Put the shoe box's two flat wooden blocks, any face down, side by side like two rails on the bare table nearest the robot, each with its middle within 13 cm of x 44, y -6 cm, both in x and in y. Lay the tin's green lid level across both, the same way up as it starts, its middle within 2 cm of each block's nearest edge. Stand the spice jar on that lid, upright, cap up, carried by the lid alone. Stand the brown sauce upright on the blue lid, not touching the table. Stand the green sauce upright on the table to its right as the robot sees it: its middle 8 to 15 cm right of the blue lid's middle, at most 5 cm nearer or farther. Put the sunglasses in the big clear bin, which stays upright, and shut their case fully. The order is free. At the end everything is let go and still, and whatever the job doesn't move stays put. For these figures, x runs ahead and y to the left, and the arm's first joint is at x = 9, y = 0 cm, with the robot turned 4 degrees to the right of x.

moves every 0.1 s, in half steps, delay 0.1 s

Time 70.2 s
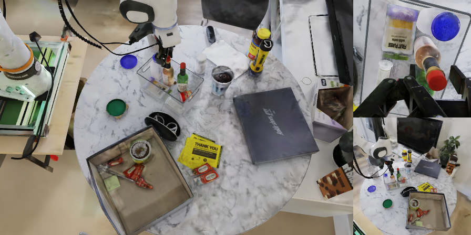C563 R492704420500600500544500590041e398566420

R504502501498500499460
R504498501500500500468
R502496501499500502477
R502498501499500502478
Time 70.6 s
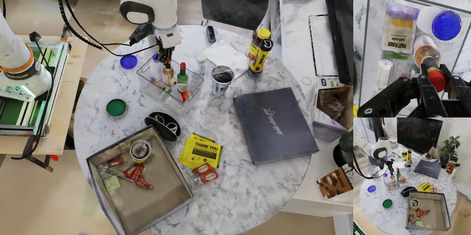C563 R492704420500600500544500590022e399567420

R502498501499500502478
R498484499
R497470498
R495452497
R492434494
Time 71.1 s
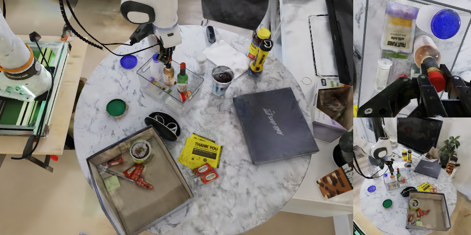C563 R493704420500600500544500590023e398566420

R489412495
R485398494
R483386496
R482380497
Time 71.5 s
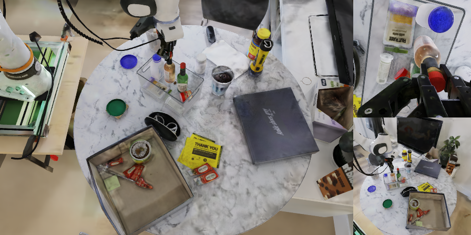C563 R494694420500600500543500590022e394564417

R481378496
R481378496
R482392495
R482406495
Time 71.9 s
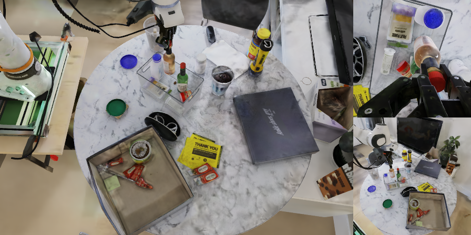C563 R494678420500600501543499590022e387559413

R483438493
R485462494
R486480493
R486488493
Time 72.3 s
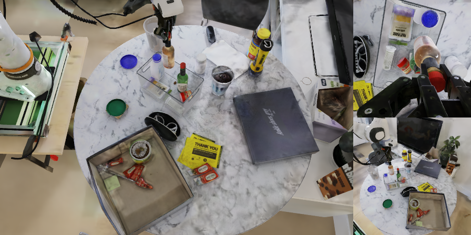C563 R493672420500600501543498590022e384558410

R487488494
R489488492
R489488495
R492488497
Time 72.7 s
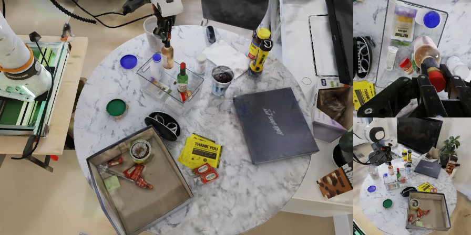C563 R493671420500600500544501590022e383557410

R494490498
R496496499
hold
R497504500
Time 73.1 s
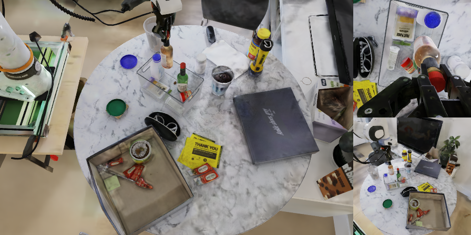C563 R492670419500600500545500590022e382557409

R497506500
R497504500
hold
hold
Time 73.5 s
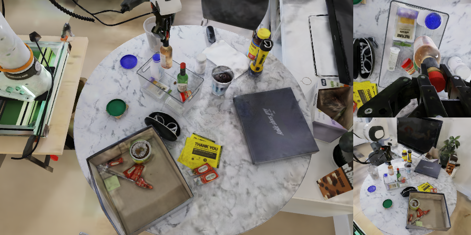C563 R491670419499600500545501590022e382557409

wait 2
R493482507
R485462514
R461464529
R434470542
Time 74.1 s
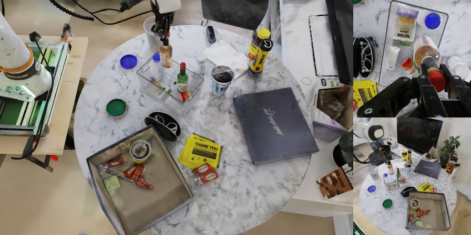C563 R491667420500600499544501590022e379556408

R417482552
R407492557
R404496557
R405496556
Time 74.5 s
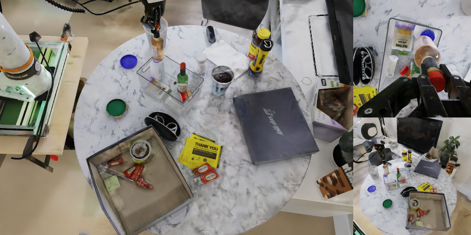C563 R480666428500600499544501590022e372554403

R431496540
R432496538
R431496540
R424498547
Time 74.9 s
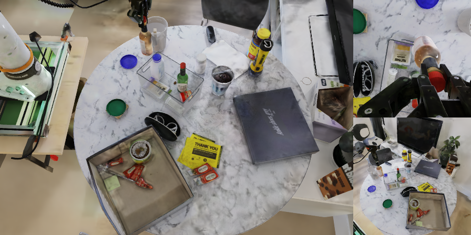C563 R467666435499600499544501590022e364553399

R442498538
R440498541
R437500541
R428502547
